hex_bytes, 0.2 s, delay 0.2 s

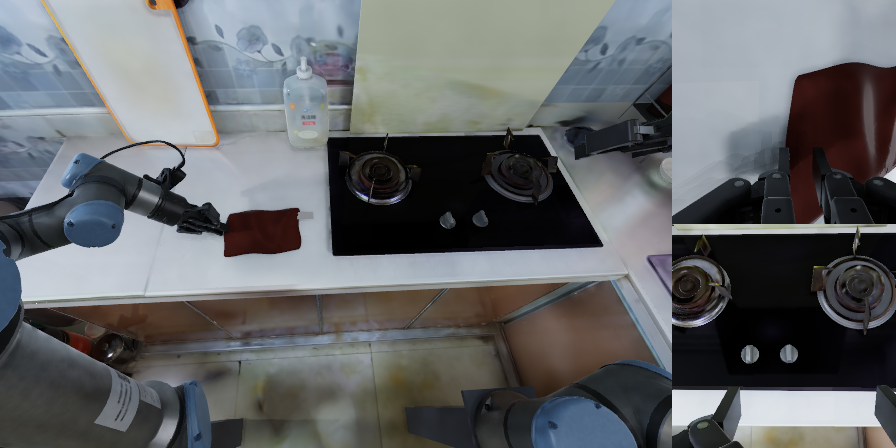R 426 327 337, -3 88 48, 100 0 6, 88. L -282 682 395, 62 79 6, 78 -62 8, 18. Camera 701, 2 85 52, 100 -3 0

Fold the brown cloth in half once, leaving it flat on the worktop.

8008008008008008000007FC80380B800800800FF9
